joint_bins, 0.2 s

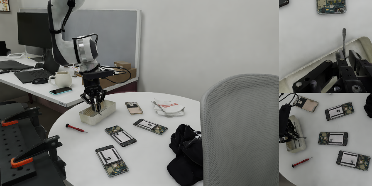R joints 23 53 7 -106 -40 139 -23, 486 230 60, -2 -38 -93, -100 6 0, 15. Camera 110 -545 465, 59 72 -35, 78 -62 4

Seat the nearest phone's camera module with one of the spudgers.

128 128 128 128 128 128 128 0
